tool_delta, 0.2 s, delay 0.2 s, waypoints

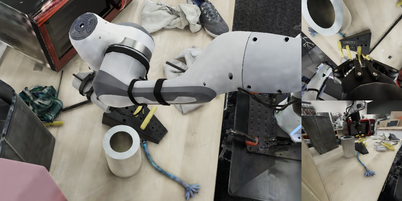R -66 882 543, 23 97 10, -74 11 66, 12. Camera 1026, 0 86 51, 100 1 0

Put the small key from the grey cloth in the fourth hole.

R500503500500500501488
